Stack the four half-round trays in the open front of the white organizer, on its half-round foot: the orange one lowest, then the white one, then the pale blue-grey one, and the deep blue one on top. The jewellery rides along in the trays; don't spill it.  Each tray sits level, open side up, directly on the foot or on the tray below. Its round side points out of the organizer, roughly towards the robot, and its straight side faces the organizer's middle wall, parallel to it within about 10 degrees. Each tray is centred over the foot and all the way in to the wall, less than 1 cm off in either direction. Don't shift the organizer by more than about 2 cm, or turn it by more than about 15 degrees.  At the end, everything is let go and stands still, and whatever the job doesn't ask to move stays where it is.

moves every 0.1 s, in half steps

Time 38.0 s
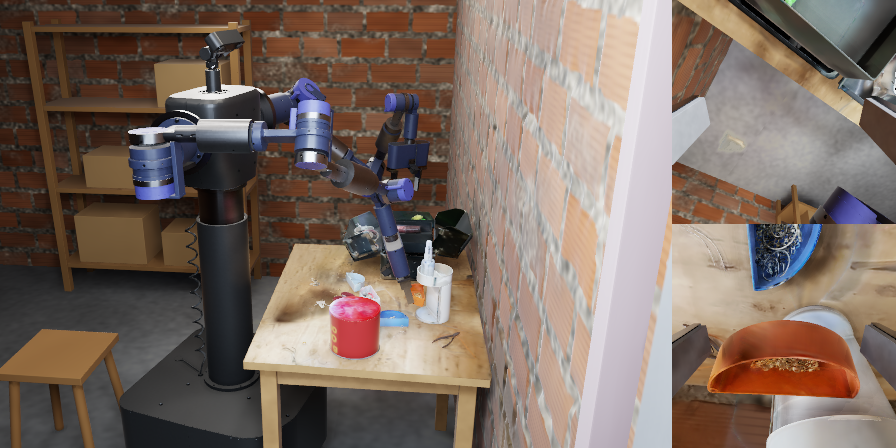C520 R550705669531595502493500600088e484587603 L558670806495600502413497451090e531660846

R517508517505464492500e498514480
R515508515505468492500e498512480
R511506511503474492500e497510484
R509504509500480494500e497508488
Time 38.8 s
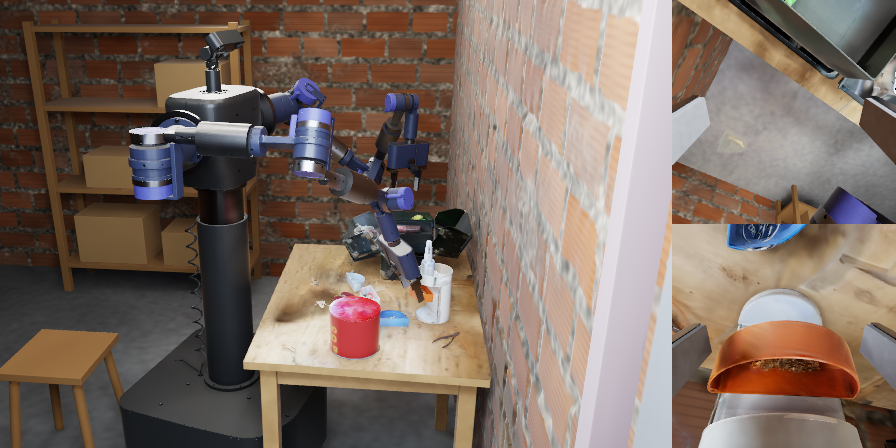C520 R553706674535592514465499594088e483592599 L558670806495600502413497451090e531660846

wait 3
R512534501502500498500e503526508
R532596507502500494500e506574525
R530608506500500494500e506584531
R508556505e501542516
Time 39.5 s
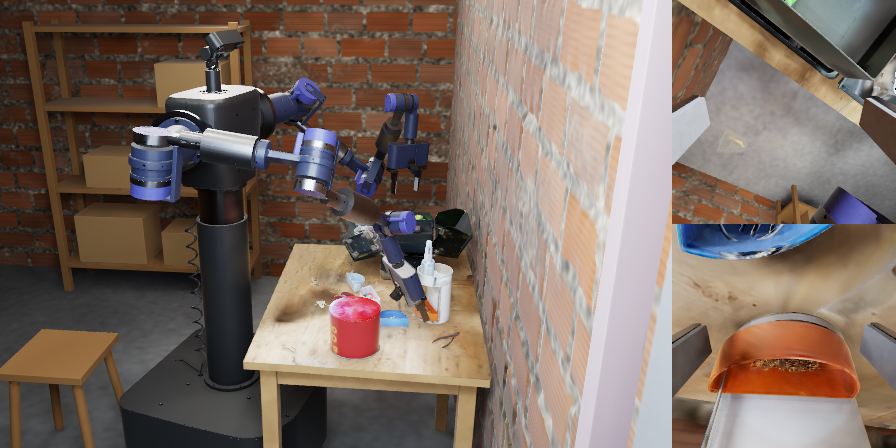C520 R558722674538591514465500594088e484602603 L558670806495600502413497451090e531660846

R500512502
hold
hold
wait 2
R502502502
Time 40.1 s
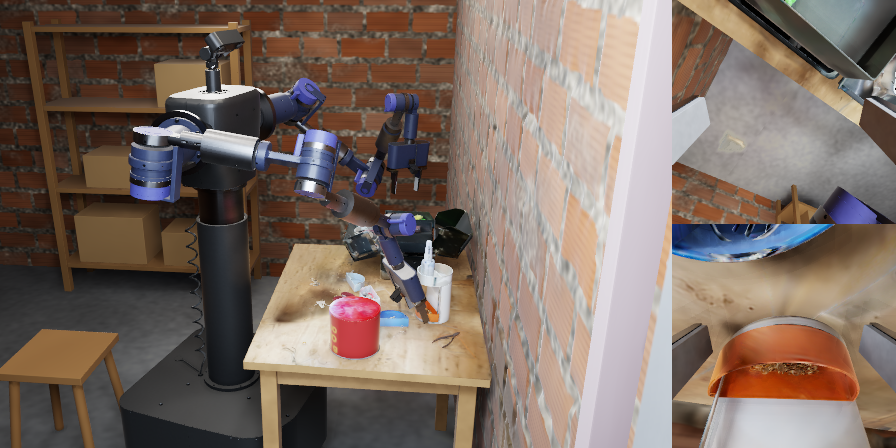C520 R558723674538591514465500594087e484603603 L558670806495600502413497451090e531660846

R504502504
R504502504
hold
hold
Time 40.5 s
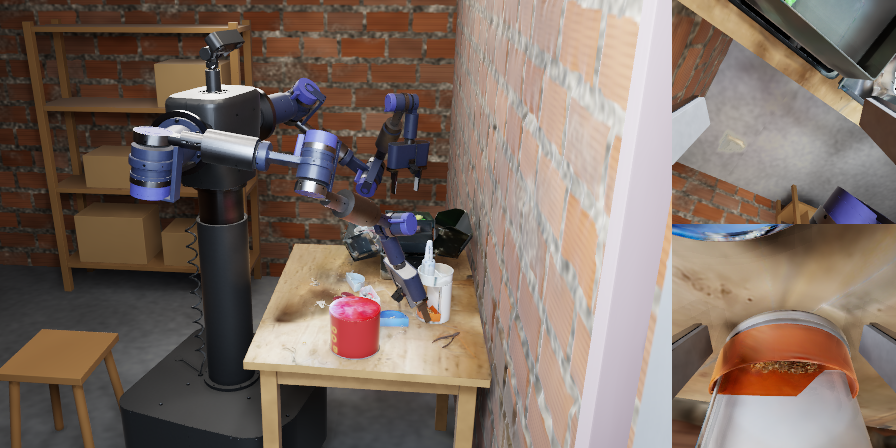C520 R559723675539591514465500594087e484603604 L558670806495600502413497451090e531660846

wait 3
R500500500500500500514
hold
R485482493500500502500
R469464487500500506500
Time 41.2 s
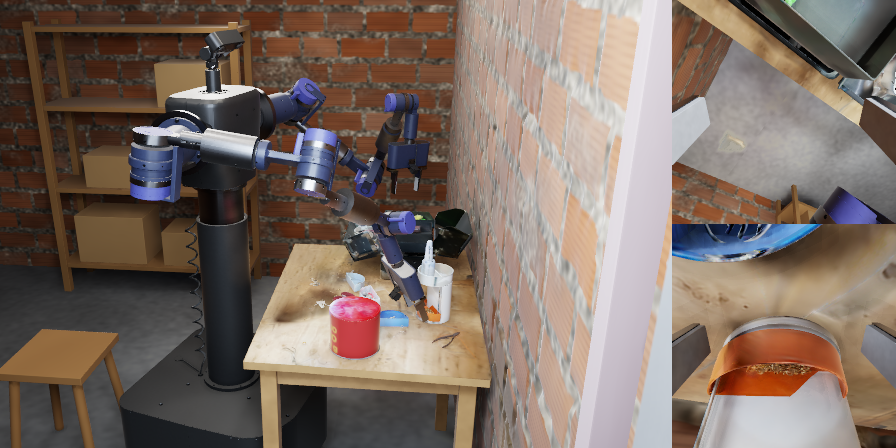C520 R556721674537592515464499593089e484602603 L558670806495600502413497451090e531660846

R483476491
R498494496
hold
hold
R498498506e502498506
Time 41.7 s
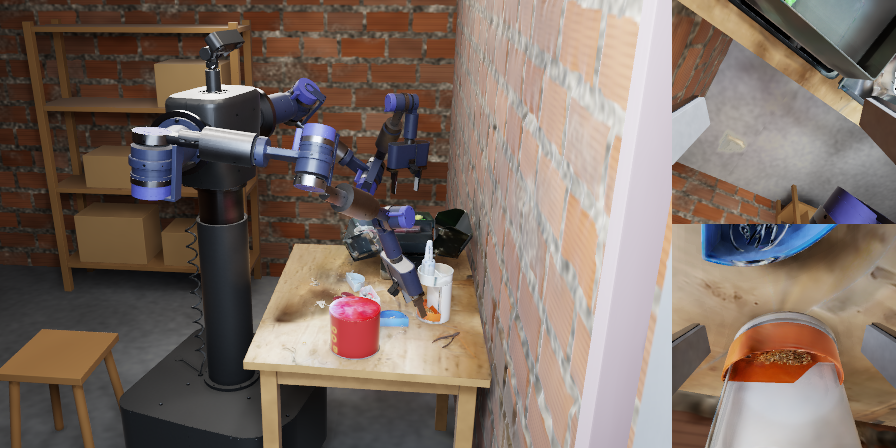C520 R555718674536592514465499594090e484599602 L558670806495600502413497451090e531660846

R488494521e503492514
R473490540500502500500e506484523
R460486553502504500500e507476533
R451482562502504502500e507470541
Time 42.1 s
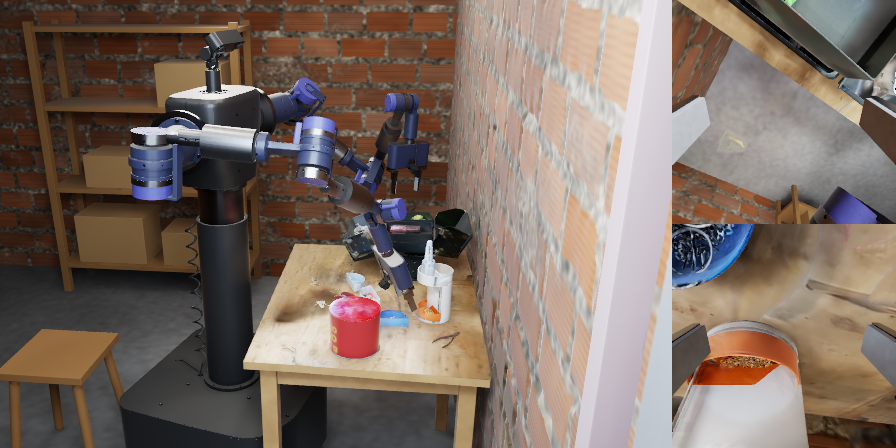C520 R548716683536592515468497595090e485595607 L558670806495600502413497451090e531660846

R443480566500506502500e506466549
R432480567500506500500e506460555
R429482561500506498500e502458556
R428484550498506498500e499456558
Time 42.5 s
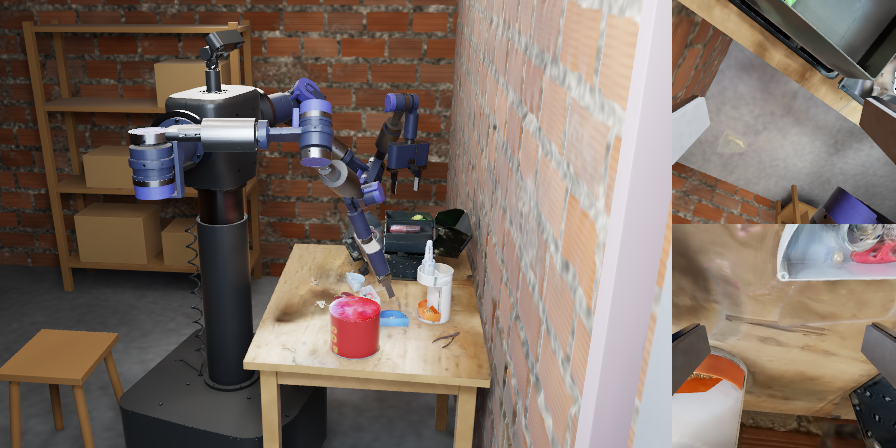C520 R533712696536592513474497597090e486587618 L558670806495600502413497451090e531660846

R428486542498506498500e497458558
R433488533498508496500e494460556
R440490521498506496500e492462552
R447492514498504498500e491466543
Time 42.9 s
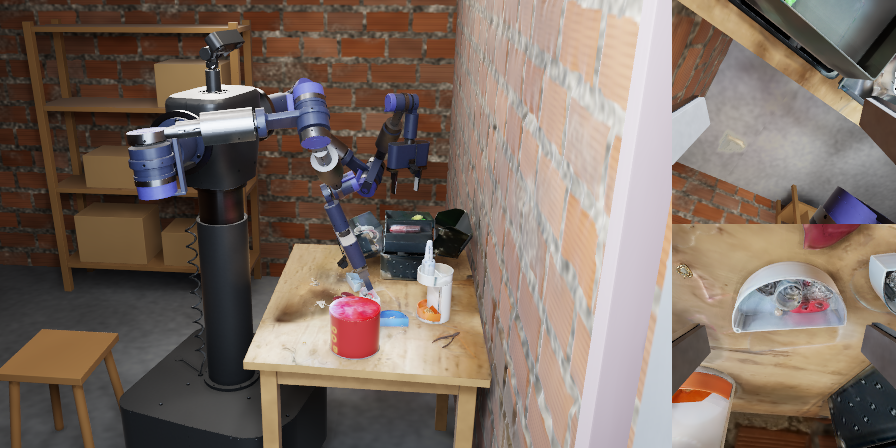C520 R519710702538592510480498598090e485579629 L558670806495600502413497451090e531660846

R457494507498504498500e491474537
R470496504498504496500e494482528
R484498501e497490516
R494500502e498496506
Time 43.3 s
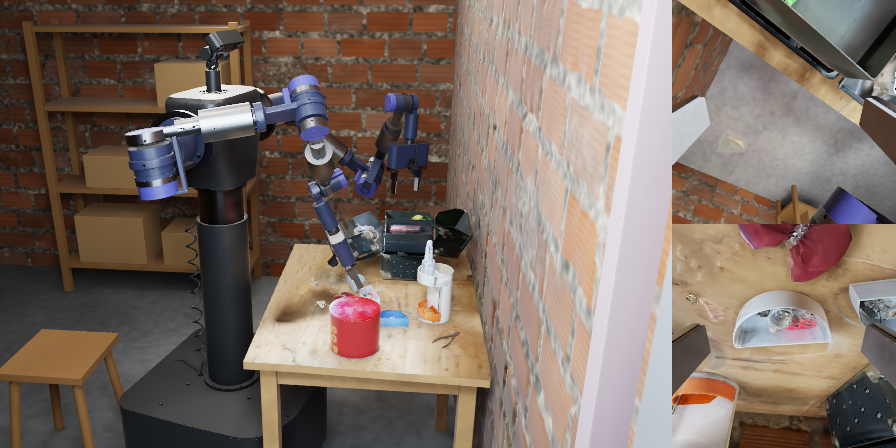C520 R513710703540591508483499598090e484576635 L558670806495600502413497451090e531660846

hold
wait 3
R506524496500494500500e504518494
R519572491500482500500e511554489
R515582487500480502500e511560487
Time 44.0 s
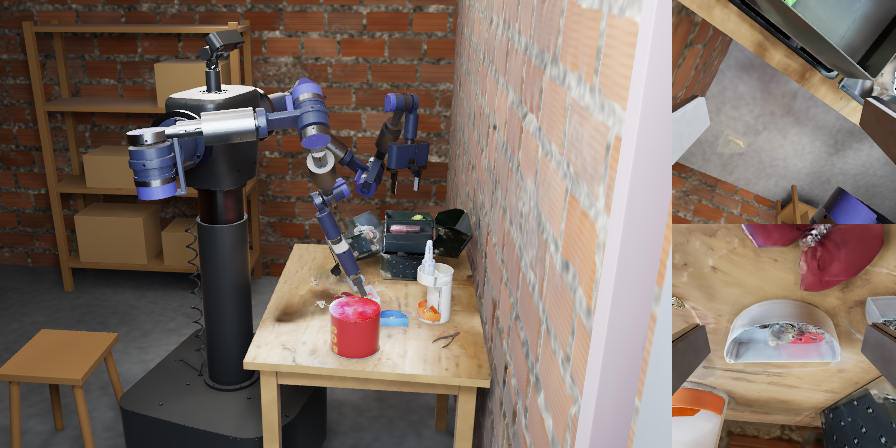C520 R515719702540591511474500597090e485581634 L558670806495600502413497451090e531660846

R505542492500490502500e505530492
R500510498
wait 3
R500502502e500504502
R500510504500502500500e500510506
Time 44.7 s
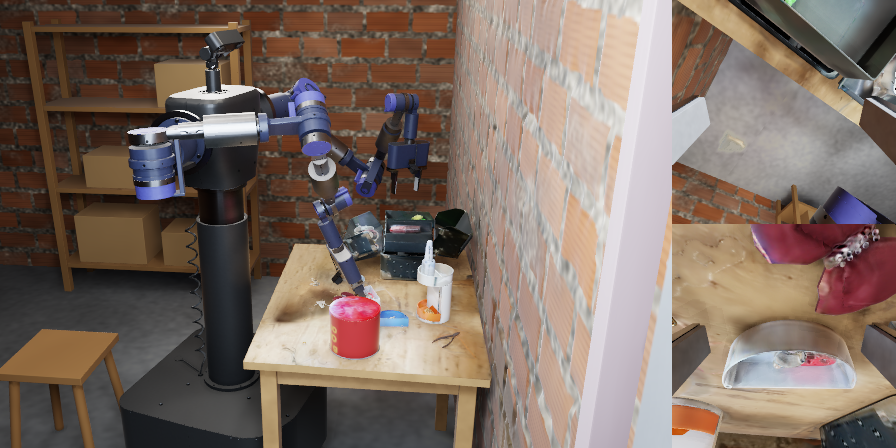C520 R516722701539591512472500596090e485585633 L558670806495600502413497451090e531660846

R500512504e499512508
R500506504e500506504
hold
hold
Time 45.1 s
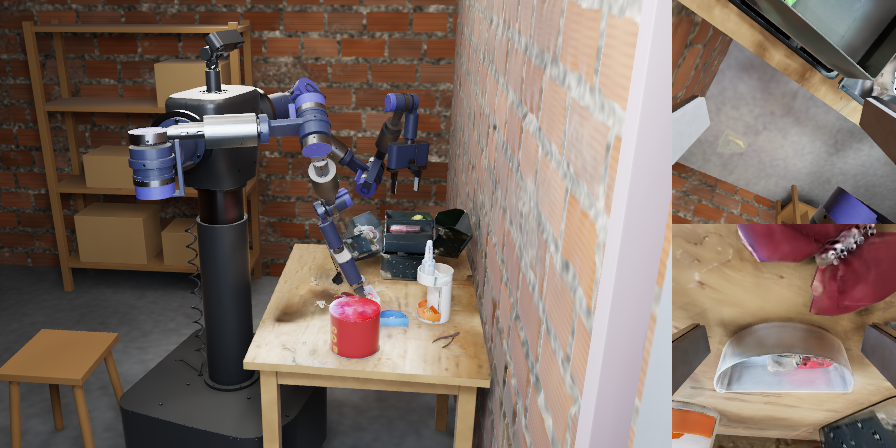C520 R516723702539591512472499596090e485586633 L558670806495600502413497451090e531660846

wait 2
R506502500
R514502501500496500500
R514502501500494500500e504524470
R512502499500496500500e505532464
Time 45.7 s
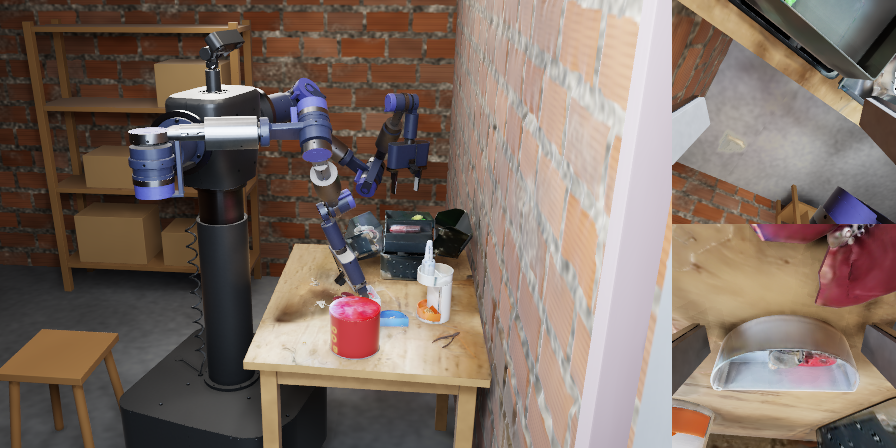C520 R519724702539591513469500595090e486588631 L558670806495600502413497451090e531660846

R510502501
R504502500500498500495
R500502500500498500495
R500500500500500500495
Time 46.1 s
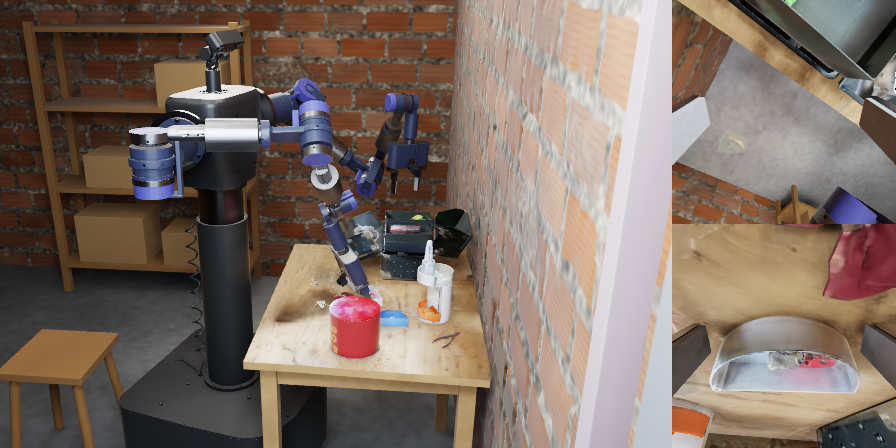C520 R520724702539591513469500595089e486590629 L558670806495600502413497451090e531660846

R500500500500500500495
R500500500500500500495
R500478500500500500507
R500456500
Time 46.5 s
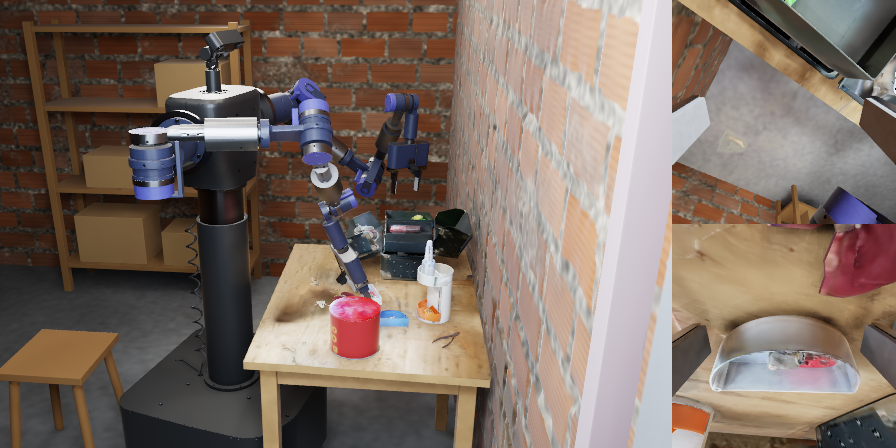C520 R519721702538591513468499595089e486589628 L558670806495600502413497451090e531660846

R502470500e500492480
R502492498e501510484
hold
hold
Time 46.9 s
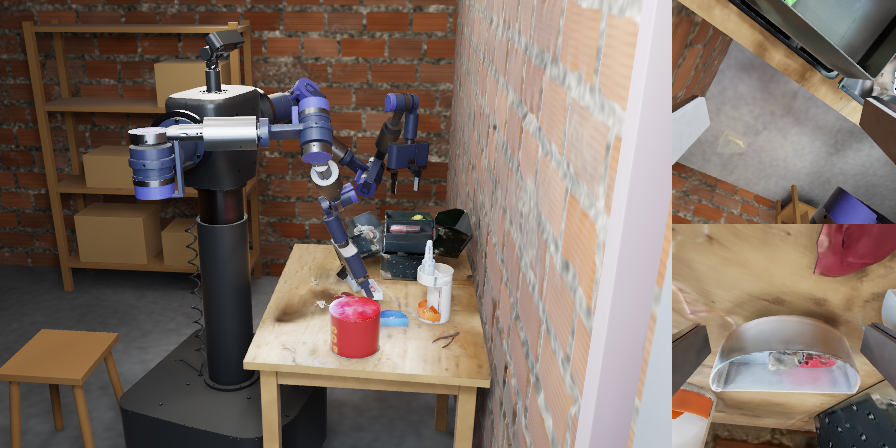C520 R520718702539591513469499595089e486588626 L558670806495600502413497451090e531660846

hold
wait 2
R508498497e500502494
R530492480e500500480
R555484462498504502500e501500462
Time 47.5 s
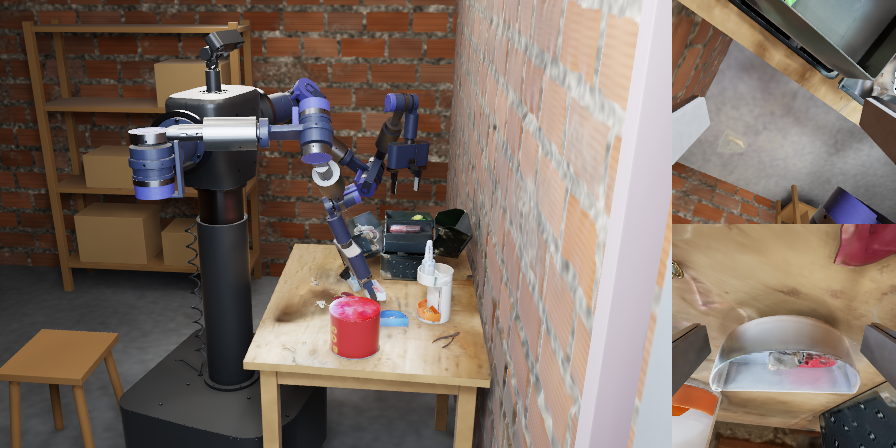C520 R524717699538592513468500595089e486588623 L558670806495600502413497451090e531660846

R577476444496506502500e500502448
R588470433498504504500e497500438
R590466425e495498433
R586464423502506502500e493498435
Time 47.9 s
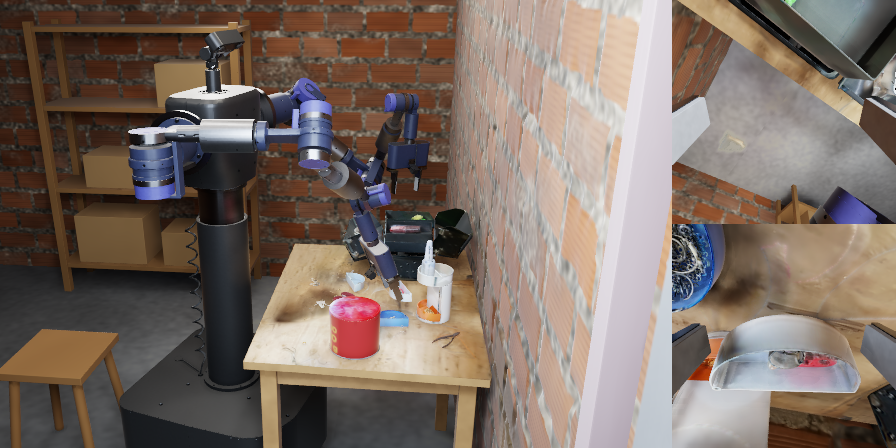C520 R542711685537592510470501595089e485588611 L558670806495600502413497451090e531660846

R576466426502506502500e491498443
R557472440e492498455
R533482463502502500500e494500471
R513494485e497500486
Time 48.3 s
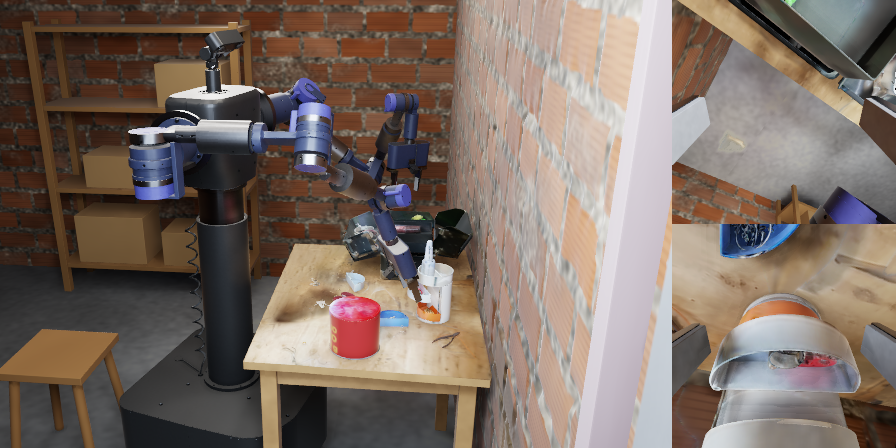C520 R553706674536593511471500596089e484588602 L558670806495600502413497451090e531660846

R504500498
R500500500
hold
hold
R512518505e502518506
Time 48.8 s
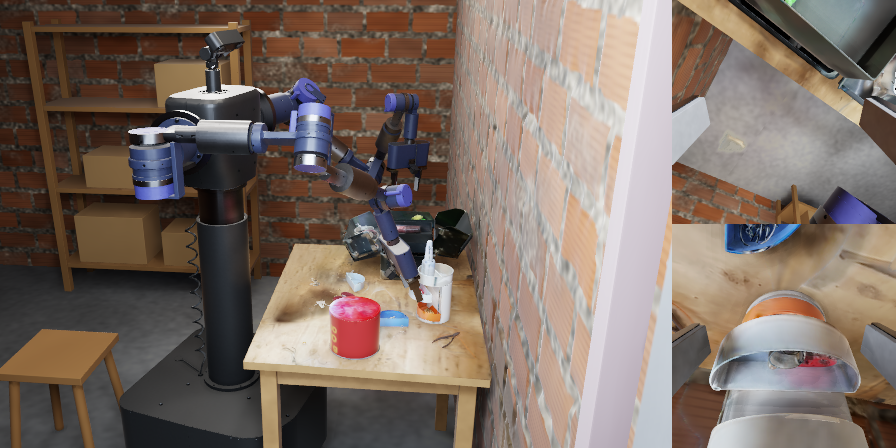C520 R554706674537592511472500596089e484589602 L558670806495600502413497451090e531660846

R531554511502500494500e506550521
R531564513502500494500e506552523
R512534505e503526512
R500508502
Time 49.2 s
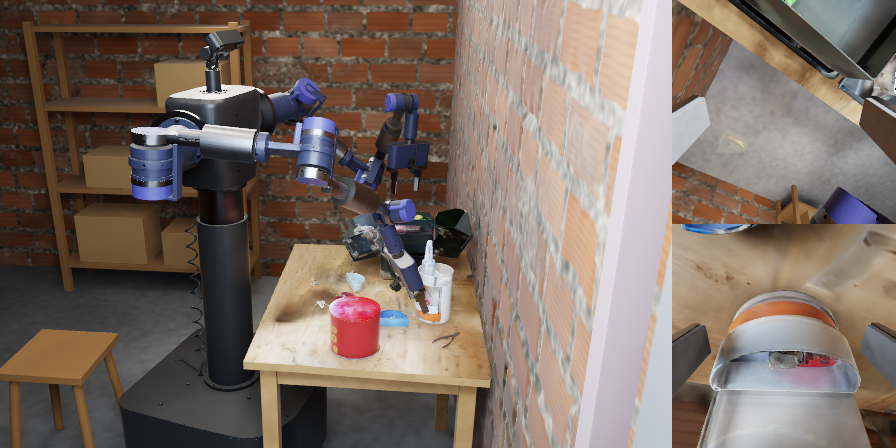C520 R558716675539591512472500596089e485596606 L558670806495600502413497451090e531660846

hold
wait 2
R502500500
R504502500
hold
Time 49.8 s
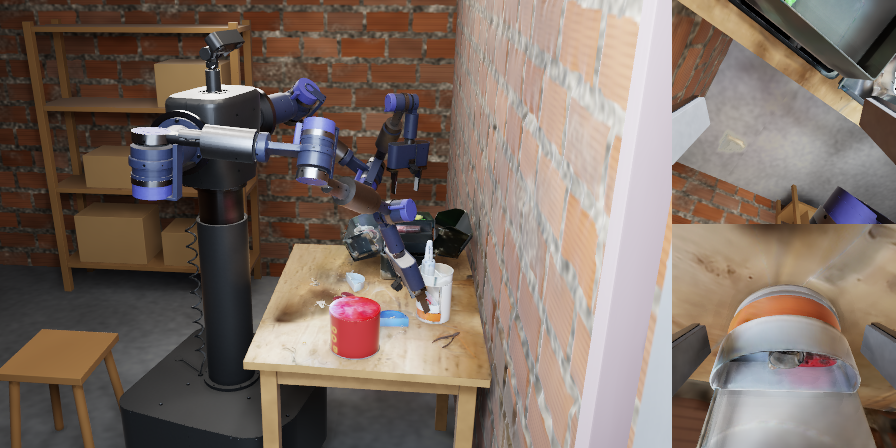C520 R559715675539591511472500596089e485596606 L558670806495600502413497451090e531660846

R502502500
R502504500
R500504500
R500504502
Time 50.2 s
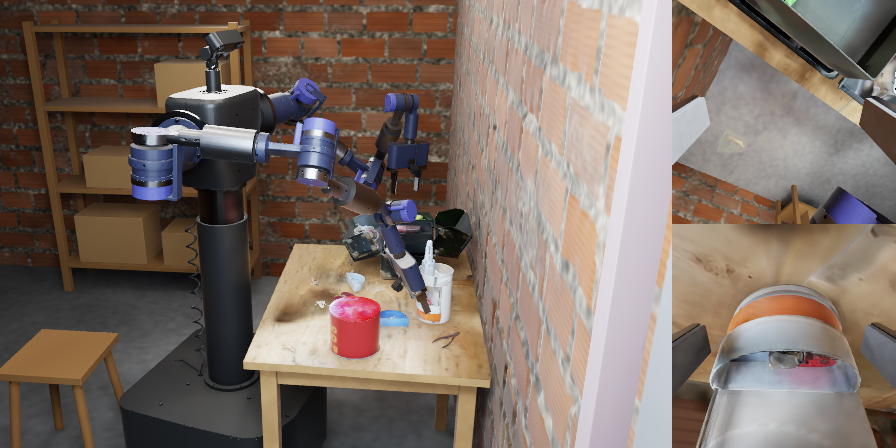C520 R559716675539591512472500596089e485597606 L558670806495600502413497451090e531660846

R500504500
R500504500
R500500500
R500500500
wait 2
R500504500500500500514
R500506500
R484484497500500504500
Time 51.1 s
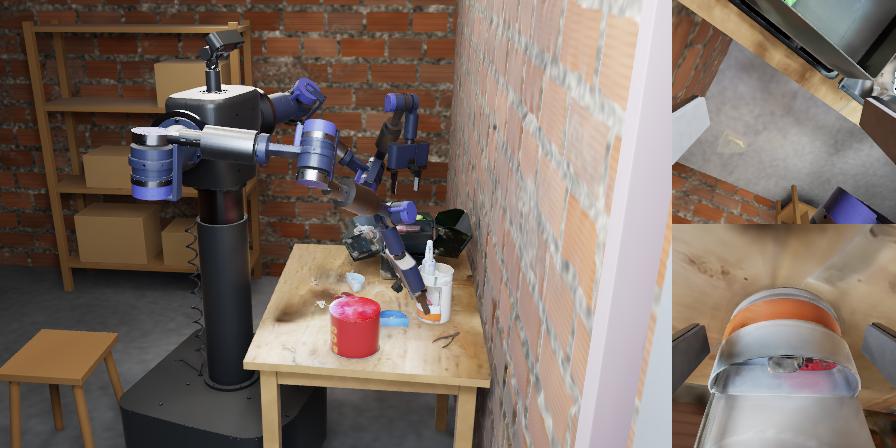C520 R558716676538592512472499596090e485597606 L558670806495600502413497451090e531660846

R469460491500500506500
R483472491
R498492496
hold
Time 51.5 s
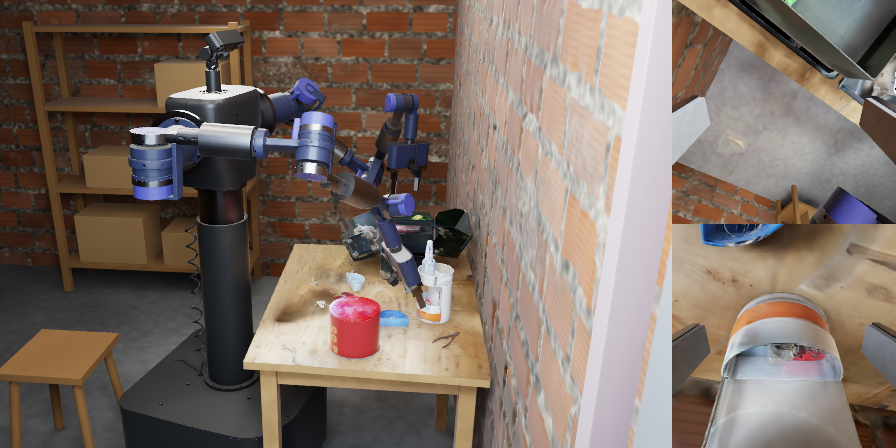C520 R555711675537592512471499596090e485593604 L558670806495600502413497451090e531660846

hold
R493502507506510504500e500504502
R471504532518534520500e502512506
R443504560533560537500e501522510
R427496582540574547500e501528510
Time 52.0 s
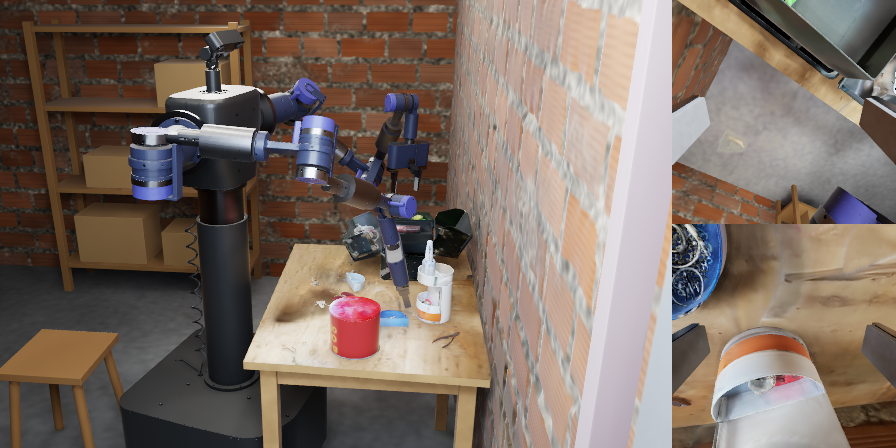C520 R547712684523595519507479598090e485596605 L558670806495600502413497451090e531660846

R425488590538574551500e501530510
R435480581530560547500e501526510
R460484553520536532500e500518506
R486494521507514513500e500506502
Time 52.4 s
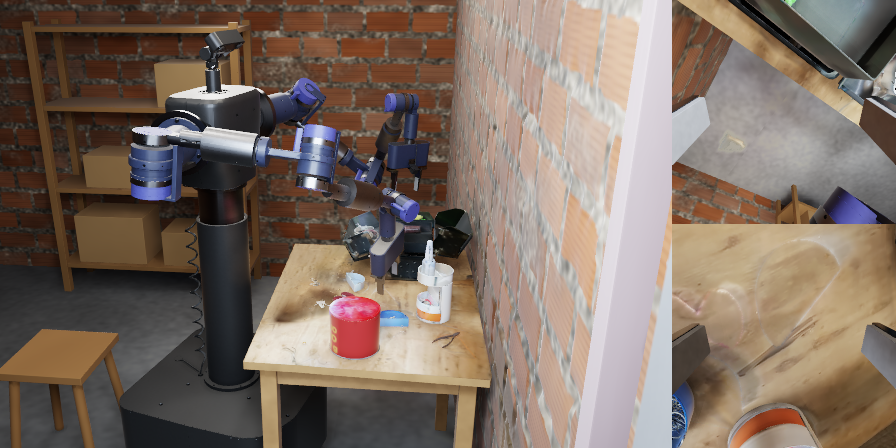C520 R536709697505595532549470582090e485601607 L558670806495600502413497451090e531660846

R498500504
hold
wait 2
R489504513506508506500e498510498
R462512545516528525500e496536500
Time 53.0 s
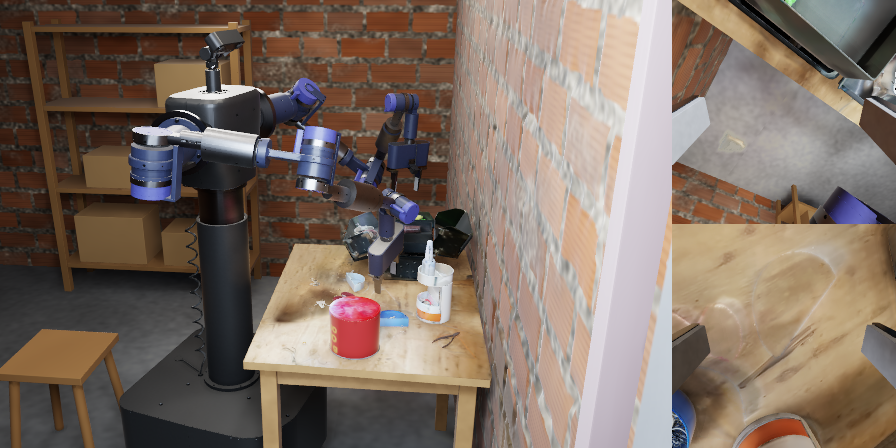C520 R534709701502594535556470577090e485604607 L558670806495600502413497451090e531660846

R437520579528550546500e494564506
R426518600533562561500e489582507
R428510597531562565500e485584509
R445502580526550556500e483572507
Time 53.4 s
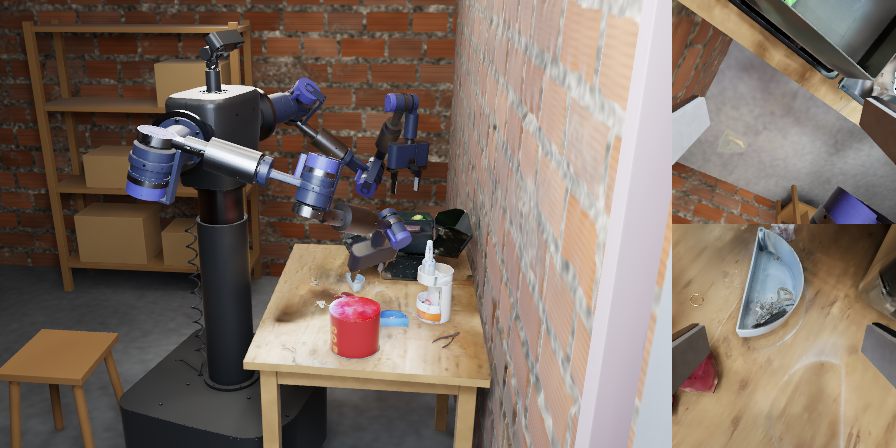C520 R520712720484579559592490538090e482618608 L558670806495600502413497451090e531660846

R468500548515530537500e487548507
R486500519507512515500e496518504
R498500504
hold
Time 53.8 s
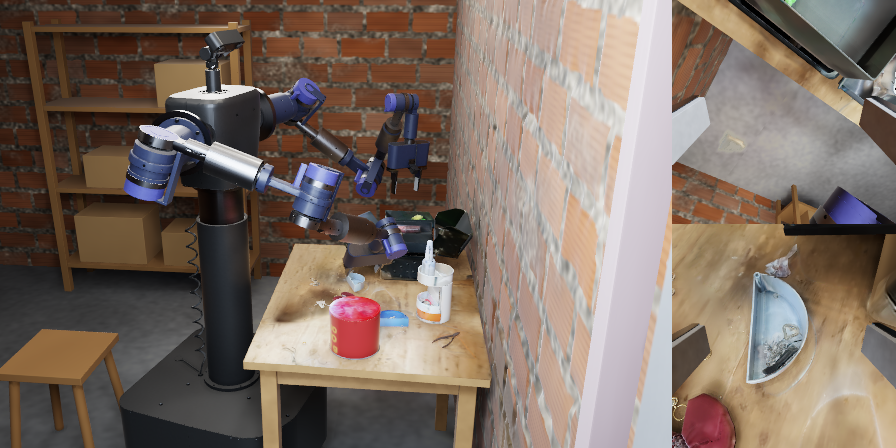C520 R517712724481574565596500528090e481623609 L558670806495600502413497451090e531660846

hold
hold
R493508507500498500482
R489518513500498500482
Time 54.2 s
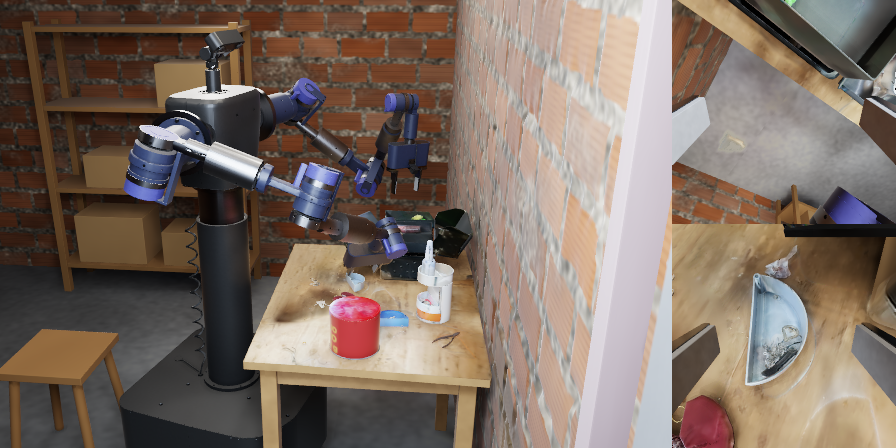C520 R517713725481574565596499529076e481624610 L558670806495600502413497451090e531660846

R489518515500498500494
R493510507
R498502502
hold
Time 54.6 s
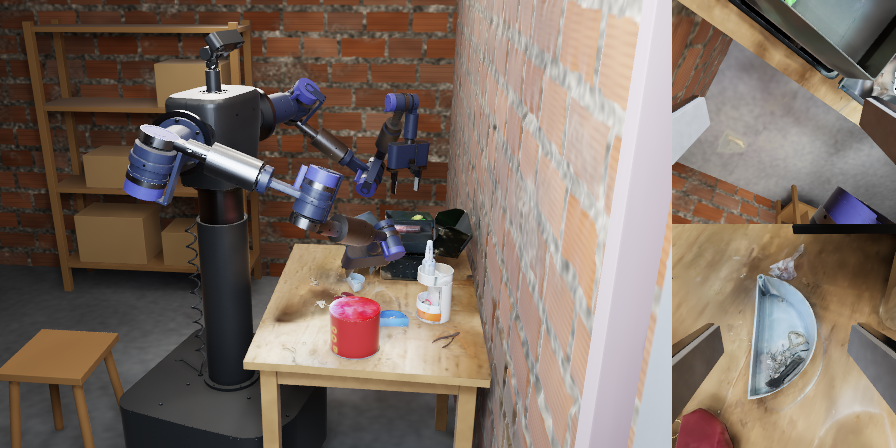C520 R515714727480574564595500530073e481625611 L558670806495600502413497451090e531660846

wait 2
R497508508
R497516514
R495516516
R495514514
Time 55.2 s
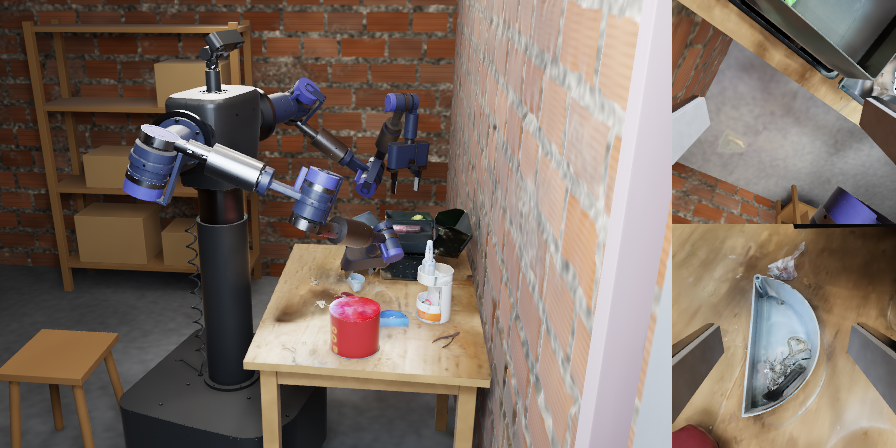C520 R515717729480574564595500530073e480627614 L558670806495600502413497451090e531660846

R495514512
R497512510
R497510510
R495510508
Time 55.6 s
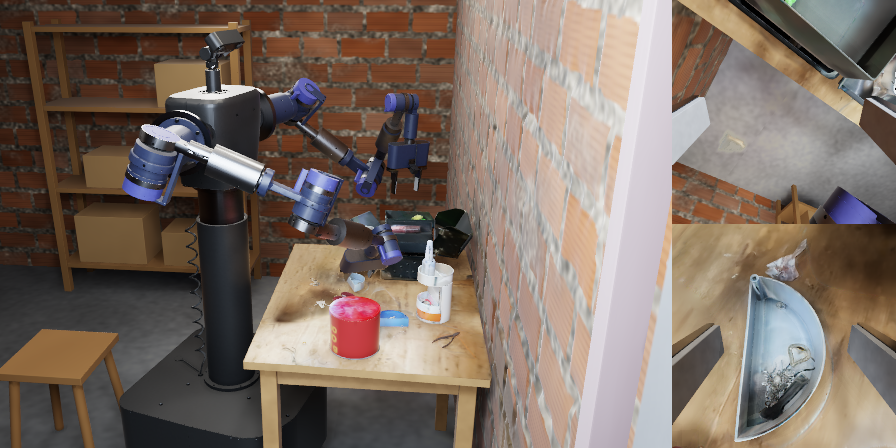C520 R514720731480574564595500530073e480629616 L558670806495600502413497451090e531660846

R495510508
R500506506
R500502502500500500470
R500500500500500500470
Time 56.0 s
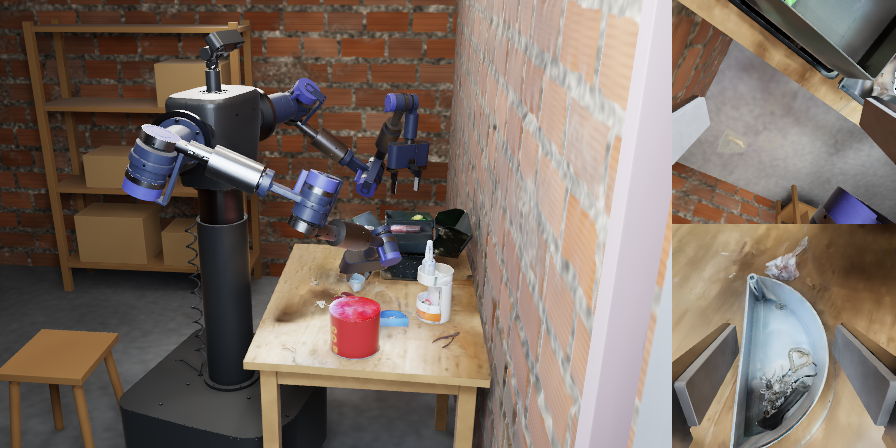C520 R514721732480574564595499530052e480630617 L558670806495600502413497451090e531660846

R500500500500500500488
R500500500500500500494
R500500500500500500494
R500500500500500500494
R500480500500500500504
R500460500
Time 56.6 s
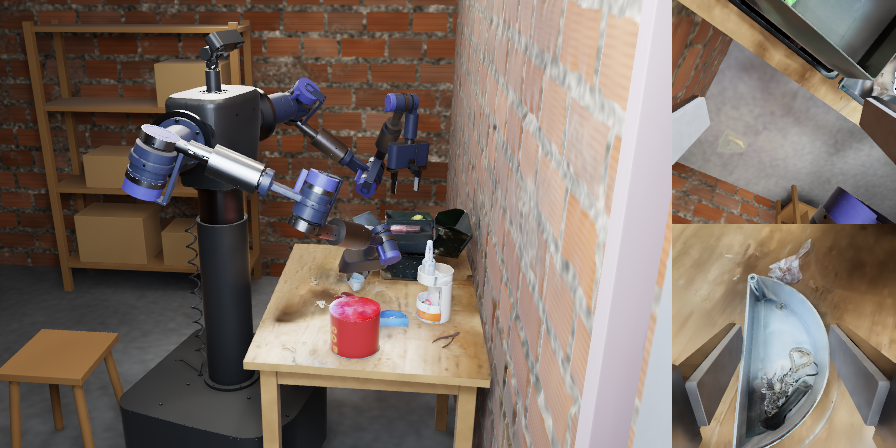C520 R513719732480574564595500530049e480629617 L558670806495600502413497451090e531660846

R502474498
R502494500
hold
hold
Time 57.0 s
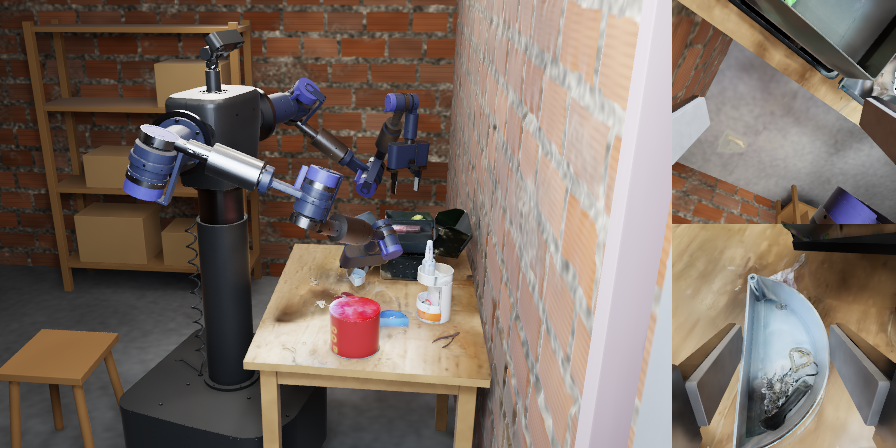C520 R514716732481574564595499530049e481626614 L558670806495600502413497451090e531660846

R489494461498490502500e502490474
R462480377496472502500e499468414
R440464319498464502500e492452369
R450466348500472504500e487458391
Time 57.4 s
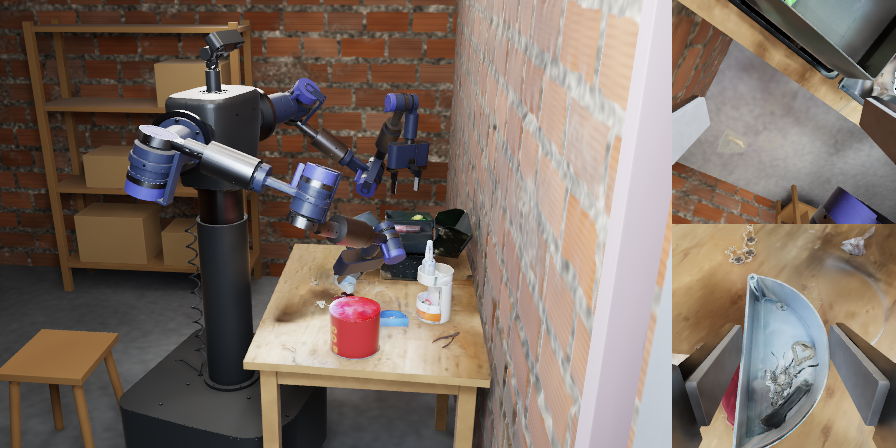C520 R505712706467575558587501549049e480621599 L558670806495600502413497451090e531660846

R481484432500490502500e492480453
R499496488
hold
hold
hold
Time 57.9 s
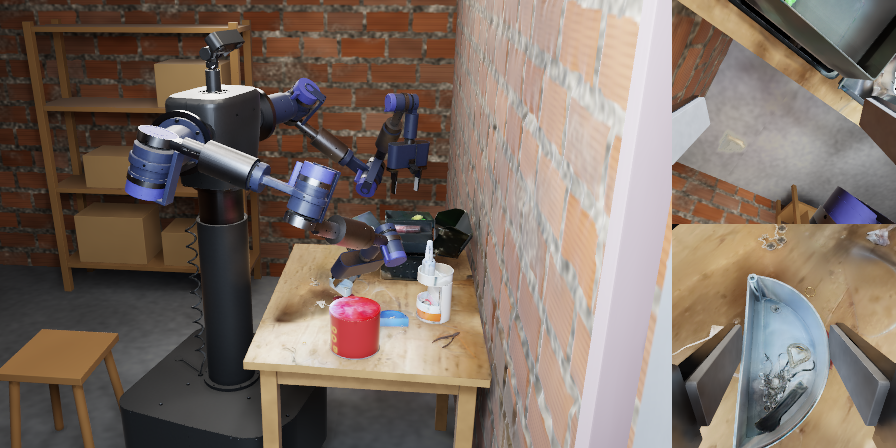C520 R503711701465575557586502551049e479619595 L558670806495600502413497451090e531660846

R426524524500474500500e504516526
R291562557500428498500e506546575
R269560556502420498500e503552583
R388524525504462500500e501526542
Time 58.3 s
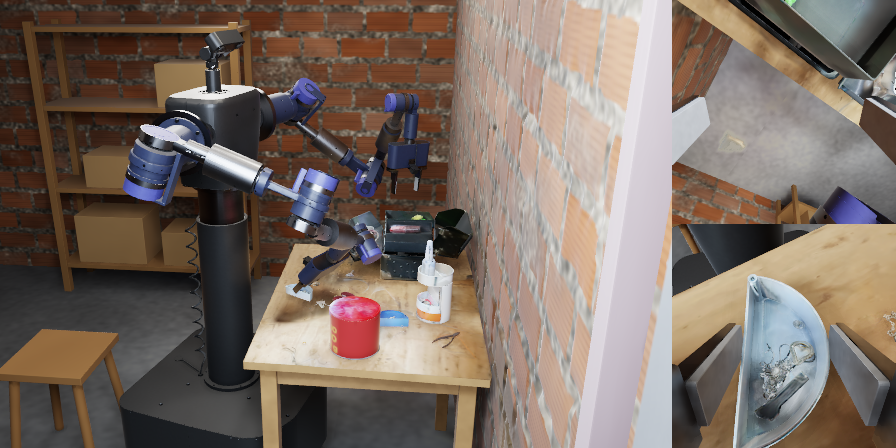C520 R468720710446574539558500582049e480626606 L558670806495600502413497451090e531660846

R480504504502494500500
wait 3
R500502500
R500504500
R500504500
R500504500
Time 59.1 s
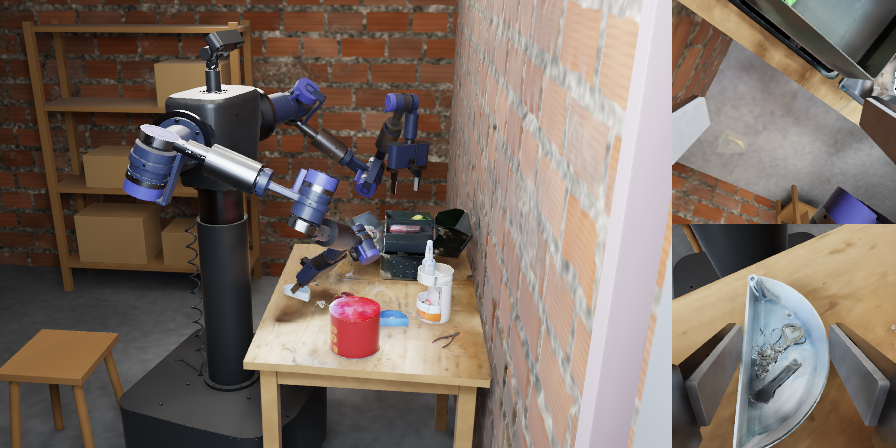C520 R468720710445574539557499582049e480626606 L558670806495600502413497451090e531660846

R500504500
R500504500
R500504500
R500504500
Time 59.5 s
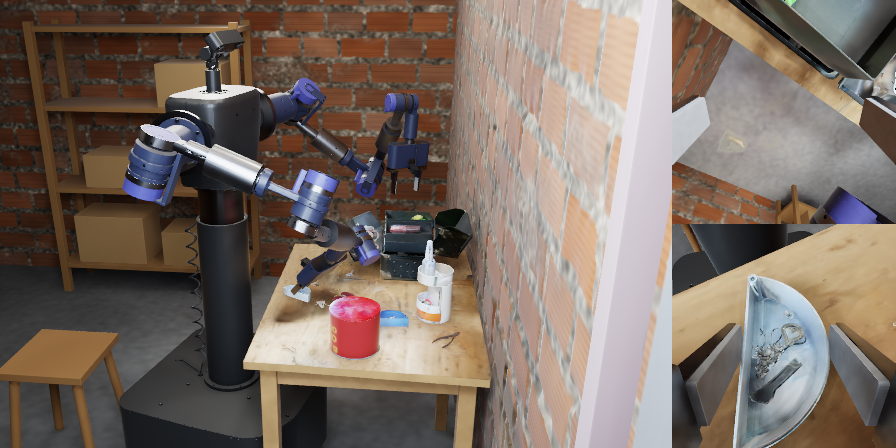C520 R468721710446574539557499582049e480626606 L558670806495600502413497451090e531660846

R498504500
R498504502
R500500500
R500500500
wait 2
R500500500500500500521
R500500500500500500521
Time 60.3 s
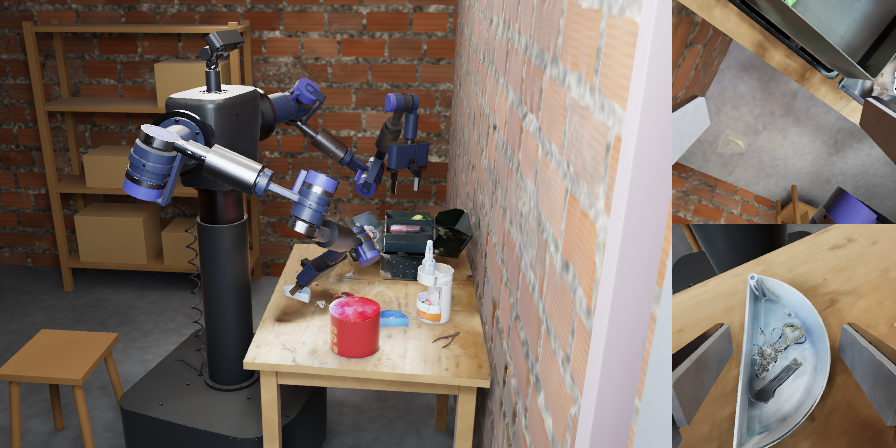C520 R468721710445574539557499582066e480626606 L558670806495600502413497451090e531660846

R519476487500500500508
R538450475
R536454477500500500520
R526466482500500500520
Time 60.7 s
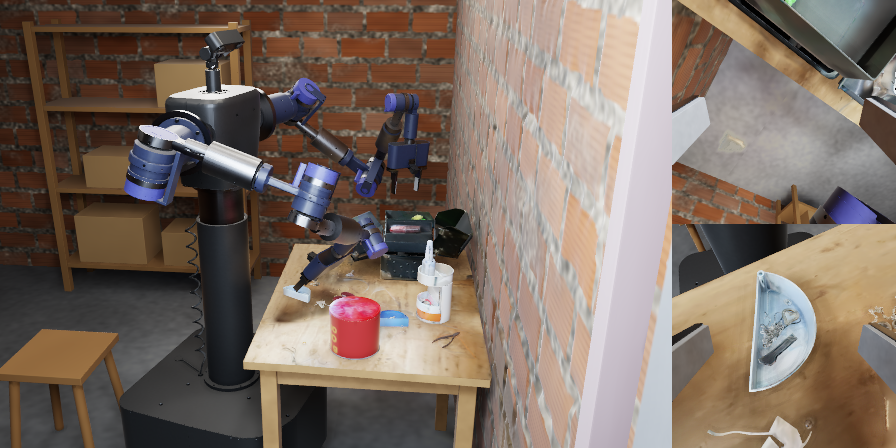C520 R474714706445574539557499582088e481622604 L558670806495600502413497451090e531660846

R513482491
R502496498
hold
hold
R500500500498502502500e500500504
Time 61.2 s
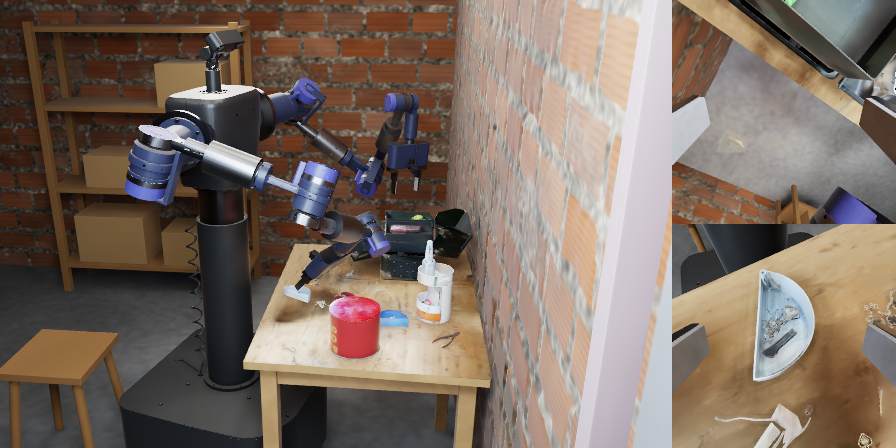C520 R475712705445574539557500582090e481621603 L558670806495600502413497451090e531660846

R498500502494502502500e501502508
R496500504488504503500e503504514
R492502505482508505500e502504522
R491502507478510504500e504504526
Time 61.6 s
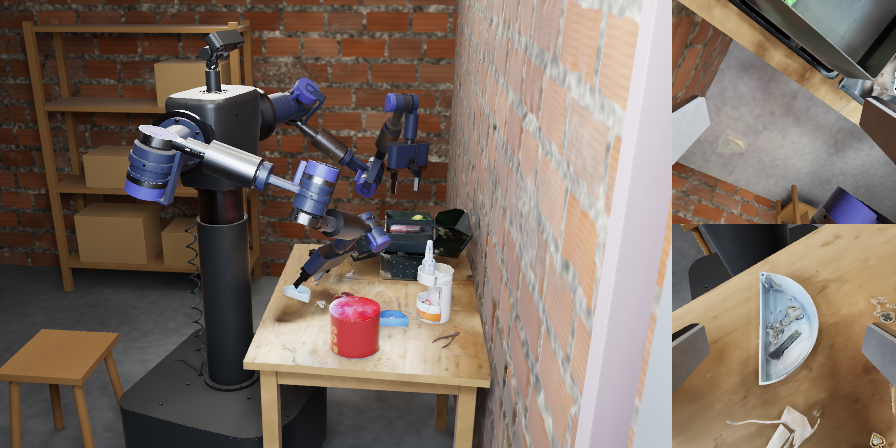C520 R474713706445577533561510579090e481621607 L558670806495600502413497451090e531660846

R491500507476510504500e503506532
R493500509472512504500e503506536
R495500510468516501500e503508538
R495500510468518499500e501506538
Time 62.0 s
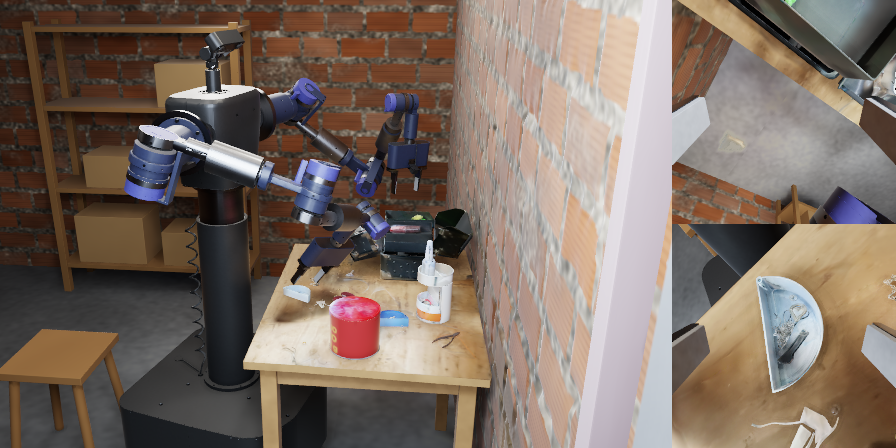C520 R472713707447582521569528566090e482623614 L558670806495600502413497451090e531660846

R497500508468518499500e501506540
R499498508468520497500e499506540
R501496510470520496500e499506538
R503496510472520494500e499504538
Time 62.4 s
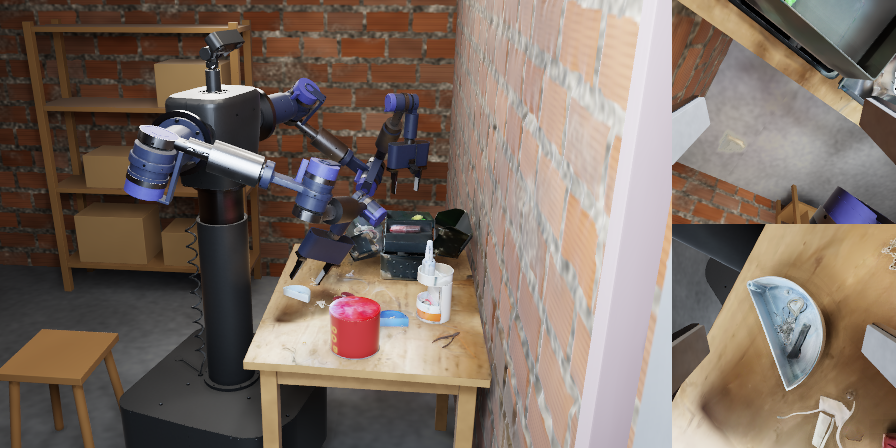C520 R473712709451587509579540546090e482624622 L558670806495600502413497451090e531660846

R503496508474520494500e497504534
R504494506476518494500e498504530
R504494506482516495500e498502526
R502496506488512495500e499502518
